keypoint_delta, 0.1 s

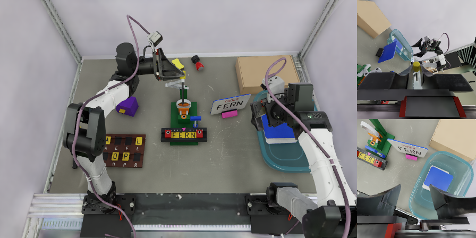R 278 760 437, -29 71 64, 91 -1 42, 89. L -16 659 556, 100 -2 7, 1 -89 -46, 20. Camera 959, -3 87 49, 100 4 0

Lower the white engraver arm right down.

R500500500496500498504500502 L501537451499512492500478498
